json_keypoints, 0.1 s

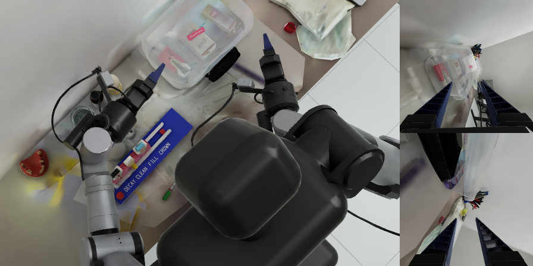R 300 -426 117, 80 -51 -31, 39 4 92, 46. L 439 -140 158, 28 -92 -28, -28 -35 89, 71. Camera 55 67 1439, 14 -13 -98, -69 -72 0
{"right": {"points": [203.9, -365.1, 154.5, 287.3, -427.3, 86.2, 313.0, -424.6, 147.4]}, "left": {"points": [405.3, -29.2, 191.6, 426.1, -155.6, 198.9, 451.5, -123.5, 117.8]}}

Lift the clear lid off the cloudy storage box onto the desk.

{"right": {"points": [206.4, -378.5, 152.0, 296.4, -431.3, 84.0, 321.2, -426.4, 145.5]}, "left": {"points": [405.6, -29.3, 191.7, 426.5, -155.7, 198.9, 451.6, -123.8, 118.1]}}
